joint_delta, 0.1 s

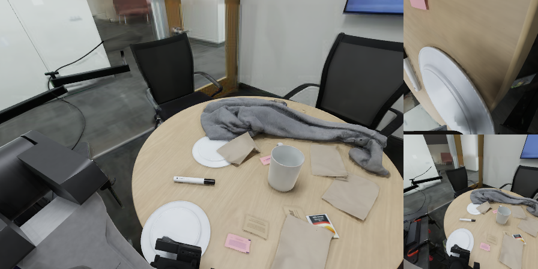R joints -59 148 79 -47 -38 -25, 212 -173 10, 35 61 -71, -54 -48 -69, 74. Camera 239 -413 535, 35 70 -62, 86 -50 -8

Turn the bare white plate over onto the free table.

R509522500510483509500
